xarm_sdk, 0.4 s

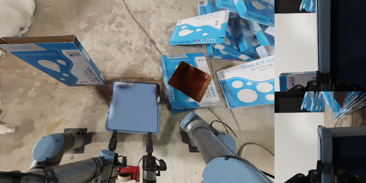R 41 -81 293, 99 -7 -9, -9 0 -100, 19. L 57 138 293, 99 -7 -9, -9 2 -100, 17. Camera 95 -2 968, 33 -1 -94, -1 -100 0
right.set_servo_cartesian([40.6, -81.1, 293.1, -95.1, -0.1, -94.3])
right.set_gripper_position(186)
left.set_servo_cartesian([56.6, 137.8, 292.5, -95.0, 0.5, -93.9])
left.set_gripper_position(162)

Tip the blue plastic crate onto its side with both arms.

right.set_servo_cartesian([59.3, -82.5, 317.0, -97.7, 0.3, -94.3])
right.set_gripper_position(1)
left.set_servo_cartesian([75.9, 136.5, 316.5, -97.7, 0.3, -94.0])
left.set_gripper_position(2)
